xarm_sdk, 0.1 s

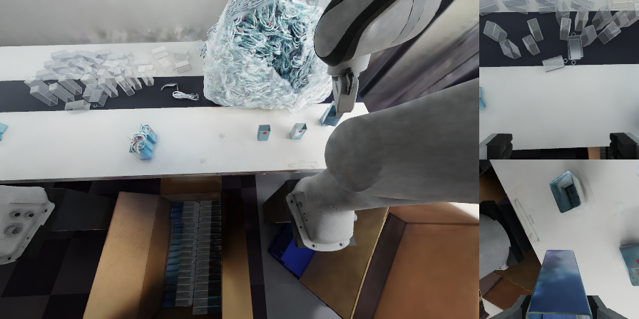R 245 -544 161, -43 -22 -88, 87 -38 -32, 30. L 327 467 326, 0 -1 -100, -2 -100 1, 78. Camera -76 -224 523, 41 -1 -91, -4 -100 0
right.set_servo_cartesian([244.7, -544.3, 160.7, -159.7, 20.9, 73.7])
right.set_gripper_position(322)
left.set_servo_cartesian([327.2, 467.2, 325.6, 179.6, 0.0, -1.4])
left.set_gripper_position(850)

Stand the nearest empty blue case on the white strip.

right.set_servo_cartesian([243.4, -496.5, 162.7, -159.0, 21.5, 78.9])
right.set_gripper_position(278)
